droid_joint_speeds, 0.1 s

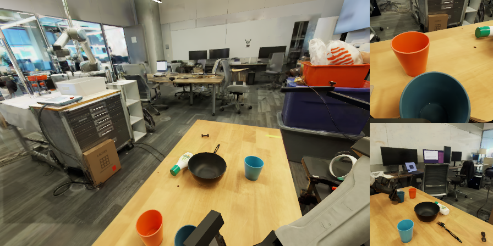R joints 36 154 101 12 48 32, 540 249 27, 85 -32 -43, -35 -94 1, 74. Camera 445 433 519, 41 -81 -43, -90 -42 -6

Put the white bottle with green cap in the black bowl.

[0.11, -0.38, -0.30, 0.00, 0.11, 0.10, 0.00]
